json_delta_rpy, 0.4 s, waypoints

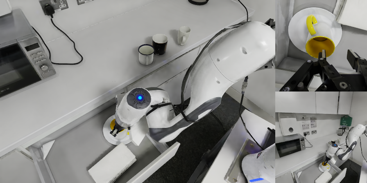R 576 278 -35, 32 5 -95, -14 99 1, 47. Camera 277 491 710, 39 -46 -80, -76 -65 0

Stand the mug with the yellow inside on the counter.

{"arm": {"position": {"x": 29.1, "y": 8.8, "z": -76.5}, "rotation": {"roll": 0.1, "pitch": -1.2, "yaw": -0.4}}}
